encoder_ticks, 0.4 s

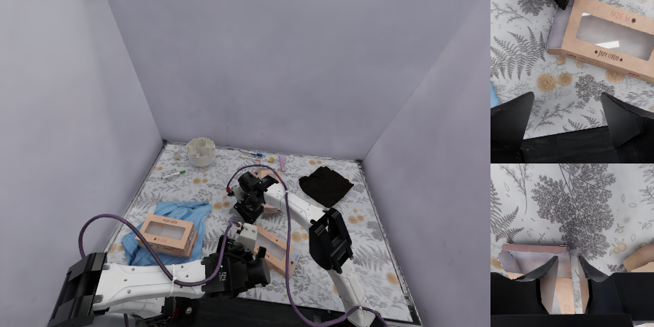R joints 44 137 118 -59 -14 -12, 320 58 30, -2 31 -95, 85 -50 -18, 26. L joints -75 73 49 -43 -40 -56, 154 76 109, 71 -11 -70, -17 -99 -1, 88. Camera -42 64 805, 66 4 -75, 10 -99 3
2554,3608,3392,1380,1887,1912,26,1196,2882,2605,1561,1590,1413,88

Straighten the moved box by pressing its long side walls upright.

2548,3612,3404,1376,1882,1915,26,1196,2882,2605,1561,1590,1413,88
